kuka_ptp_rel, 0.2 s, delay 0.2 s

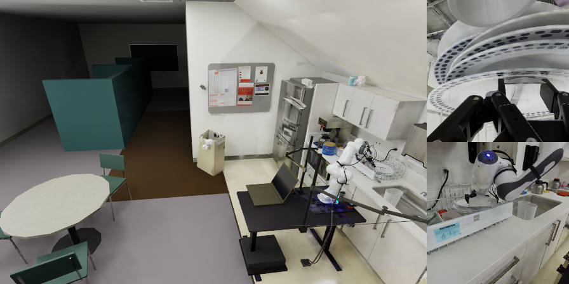R joints 35 36 -7 -92 -52 146 94, 725 323 252, 62 -21 -76, 40 91 8, 46. Camera -1537 -1760 1689, 11 90 -43, 99 -13 0

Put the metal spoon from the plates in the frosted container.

PTP_REL {A1 -0.39, A2 -2.42, A3 0.62, A4 -0.85, A5 1.11, A6 -1.29, A7 -1.94}
GRIP(5.4)
